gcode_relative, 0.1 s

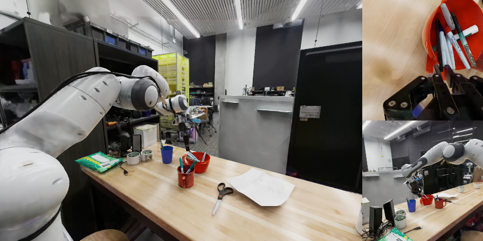R 685 19 103, -24 -32 -92, -81 -45 37, 15. Camera -35 -407 447, 82 54 -19, 55 -84 -1

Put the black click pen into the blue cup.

G91 G1 X0.0 Y0.0 Z0.0 A0.0 B0.0 C0.0 S0.0
